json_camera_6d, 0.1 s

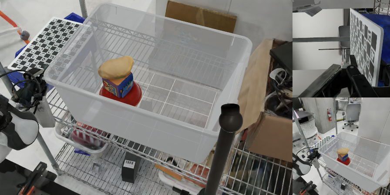R -337 -89 1012, 28 -75 60, -1 62 79, 33. Camera 907, 0 -60 -80
{"arm": {"position": [-0.337, -0.089, 1.012], "rotation": [0.960, 0.224, -0.167, -0.007, 0.618, 0.786], "gripper": 0.033}}

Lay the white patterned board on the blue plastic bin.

{"arm": {"position": [-0.333, -0.083, 1.020], "rotation": [0.952, 0.247, -0.180, -0.007, 0.606, 0.796], "gripper": 0.032}}
